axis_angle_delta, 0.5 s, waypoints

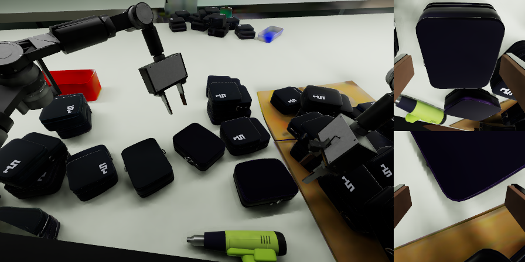R 449 -273 139, -13 35 -93, 95 -21 -21, 66. L 643 136 179, -24 -31 -92, 79 -62 0, 61. Base. Head 6 47. Camera 132 8 612, 68 8 -73, 11 -99 0

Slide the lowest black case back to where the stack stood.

right position: -0.2 -0.6 -0.1; gripper: 6.7
left position: 0.0 0.0 0.0; rotation: 0.42 0.57 -0.71 0.1; gripper: 6.1
base: 0.0 0.0 0.0
head: -0.1 -0.2
